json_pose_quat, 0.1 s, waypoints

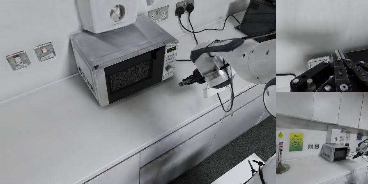R 558 -128 82, 57 25 -78, -9 97 24, 0. Camera -6 468 869, 58 -35 -73, -52 -86 0
{"arm": {"position": [0.558, -0.128, 0.082], "rotation": [0.303, -0.006, 0.944, 0.129], "gripper": 0.000}}

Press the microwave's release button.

{"arm": {"position": [0.592, -0.137, 0.072], "rotation": [0.379, -0.010, 0.914, 0.148]}}
